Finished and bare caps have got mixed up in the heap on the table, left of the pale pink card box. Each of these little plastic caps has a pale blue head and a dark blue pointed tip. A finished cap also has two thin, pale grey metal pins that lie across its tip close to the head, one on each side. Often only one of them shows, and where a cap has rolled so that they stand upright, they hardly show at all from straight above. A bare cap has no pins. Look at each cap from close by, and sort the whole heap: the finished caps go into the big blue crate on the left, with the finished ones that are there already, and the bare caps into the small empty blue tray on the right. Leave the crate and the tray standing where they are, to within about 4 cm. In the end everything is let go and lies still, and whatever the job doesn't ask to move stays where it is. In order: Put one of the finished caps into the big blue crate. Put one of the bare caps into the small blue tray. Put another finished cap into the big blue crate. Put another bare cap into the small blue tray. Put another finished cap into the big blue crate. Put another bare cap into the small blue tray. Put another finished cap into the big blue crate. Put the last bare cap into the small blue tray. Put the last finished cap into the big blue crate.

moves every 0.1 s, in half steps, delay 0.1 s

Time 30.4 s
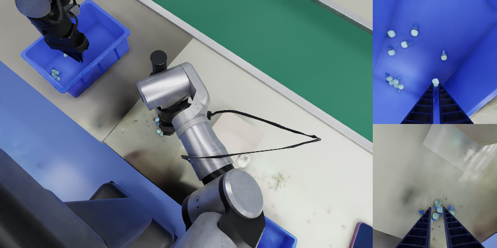C573 R488690305501600500494500400023e515606246 L412680357501600500599499487010e362584326

R498516497 L497554500
R496510498 L498534501
R494508499 L499518498
R496504498500500500484e506490505 L500506500500498500514
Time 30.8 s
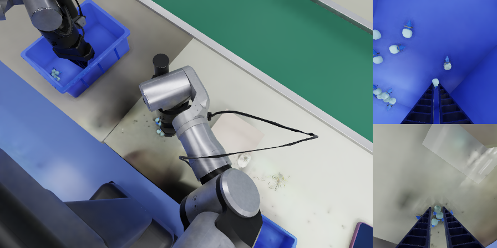C573 R488692305500600500496500400023e515607246 L412689356501600500599499487010e364590326

R496502498500500500484e508488504 L500502500500500500514
R501494502500498500492 L498480501500500500509
R498486501 L500460500
R500464500 L502428503
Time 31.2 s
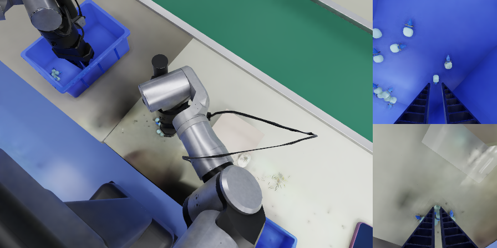C573 R488692305500600500496500400011e516605247 L412688356500600500599500487022e364589326

R497444500 L505408504
R497436502 L505418506e484466502
R497438502 L505438504e489480499
R497464502 L503470500
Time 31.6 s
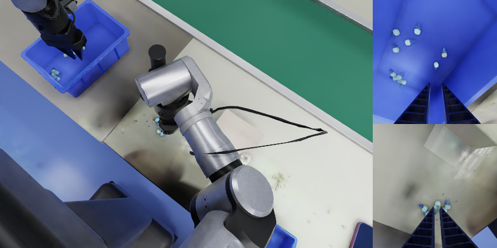C573 R488682304500600499496499400011e519602247 L412673356500600500599500487022e360582326

R497488502 L501488502
hold
L500496500
L501496502
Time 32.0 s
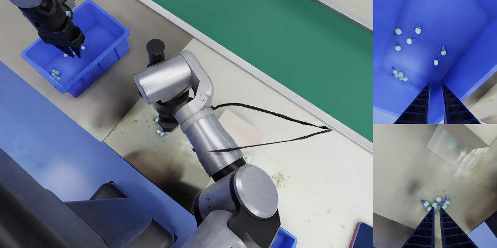C573 R488679305500600500496500400011e520601248 L412670356500600500599500487022e360581326

L503496500
hold
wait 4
R507490490500496500490 L508490494500512500500
R517480479500492500490 L516478488501522502500
